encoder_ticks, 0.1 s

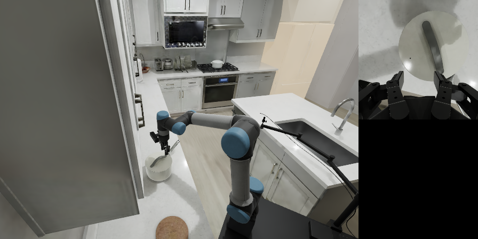R joints -191 -78 93 -106 -90 -69, 586 26 240, 1 0 -100, 85 -52 1, 51. Camera 40 783 1070, 42 -74 -53, -87 -49 0
-121,1166,3105,845,1022,1262,51

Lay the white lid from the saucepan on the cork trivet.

-106,1235,3044,844,1021,1101,51
